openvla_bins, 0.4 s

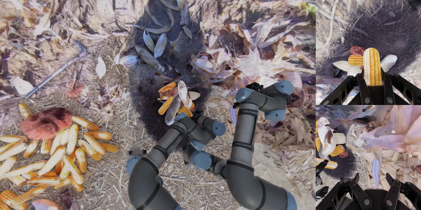R 545 13 957, -17 31 94, 98 -5 19, 87. L 221 73 1032, -33 -17 93, -76 63 -15, 52. Camera 1144, 4 -17 -98

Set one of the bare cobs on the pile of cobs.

128 128 128 128 128 128 255 129 125 109 128 128 128 35
